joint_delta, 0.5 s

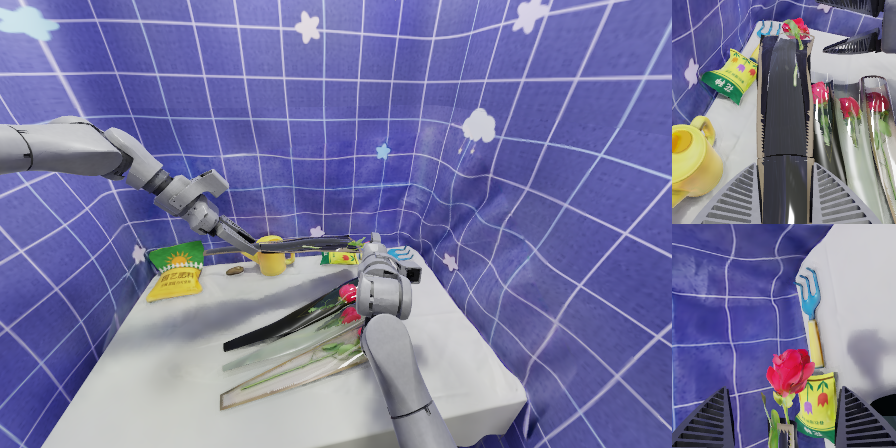R joints -53 10 -28 -116 66 27 -54, 638 -85 173, 91 -9 -41, -40 9 -91, 96. L joints -67 64 129 -80 -61 20 -62, 593 258 229, 19 -58 -79, -92 -39 7, 48. Base. Camera 43 26 619, 86 0 -51, 0 -100 0

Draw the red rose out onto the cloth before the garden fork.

R510493493502506513490500 L498507502502495509494457 B500500500
